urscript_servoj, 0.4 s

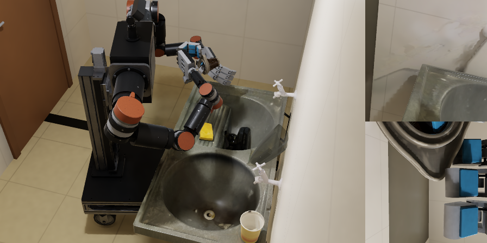R joints 155 -103 41 66 -60 61 -154, 406 39 375, 85 53 -1, 43 -70 -58, 6, tips -99 -70 133, -89 -96 125, -56 -98 107, -29 -109 98. L joints -89 -71 -92 100 -107 -71 -33, 538 261 114, 89 17 -42, 39 -77 51, 129, tips -103 40 146, -149 193 134, -118 207 134, -87 221 133. Torso joints 511. Base. Head 0 43. Camera 340 -1853 1720, -1 73 -69, 100 2 0
servoj([2.7018, -1.7985, 0.7183, 1.1582, -1.0478, 1.0574, -2.6861]) # right
rq_move(245) # right
set_thumb([-0.099, -0.070, 0.133]) # right
set_index([-0.089, -0.096, 0.125]) # right
set_middle([-0.056, -0.098, 0.107]) # right
set_ring([-0.029, -0.109, 0.098]) # right
servoj([-1.5606, -1.2344, -1.6047, 1.7422, -1.8724, -1.2393, -0.5732]) # left
rq_move(28) # left
set_thumb([-0.103, 0.040, 0.146]) # left
set_index([-0.149, 0.193, 0.134]) # left
set_middle([-0.118, 0.207, 0.134]) # left
set_ring([-0.087, 0.221, 0.133]) # left
set_torso([0.511])
set_base([0.000, 0.000, 0.0000])
set_head([0.0000, 0.7500])

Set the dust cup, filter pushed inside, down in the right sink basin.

rq_move(247) # right
set_thumb([-0.099, -0.071, 0.132]) # right
set_middle([-0.056, -0.098, 0.108]) # right
servoj([-1.5426, -1.2400, -1.6061, 1.7488, -1.8609, -1.2310, -0.5356]) # left
rq_move(21) # left
set_thumb([-0.103, 0.041, 0.146]) # left
set_middle([-0.117, 0.206, 0.135]) # left
set_ring([-0.086, 0.220, 0.134]) # left
